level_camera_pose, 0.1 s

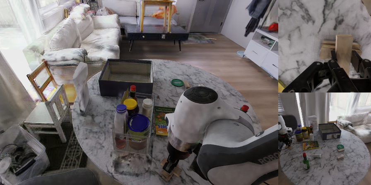R 143 549 260, 0 100 0, -61 0 -80, 32. Camera 595, 3 63 78, 100 -5 0
R536637315500600500439500420032

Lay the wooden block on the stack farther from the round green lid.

R536637315500600500439500420042
